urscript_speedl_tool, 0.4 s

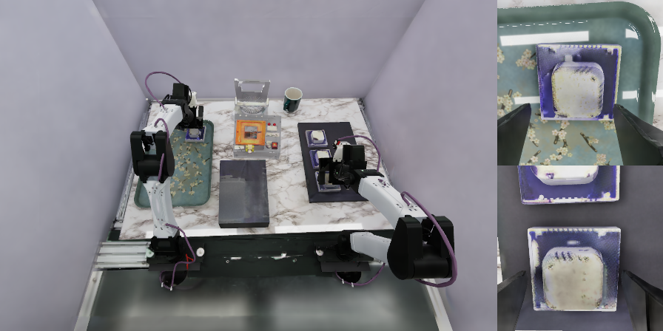R 334 789 392, -3 81 58, 100 1 5, 88. L -257 781 642, 0 85 52, 100 1 -1, 77. Camera 851, 0 87 49, 100 0 0

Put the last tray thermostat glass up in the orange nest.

speedl(in_tool([-0.001, 0.001, 0.000, 0.00, 0.00, 0.00]), a=5) # right
rq_move(0) # right
speedl(in_tool([-0.012, -0.002, 0.025, 0.00, 0.00, 0.01]), a=5) # left
rq_move(35) # left
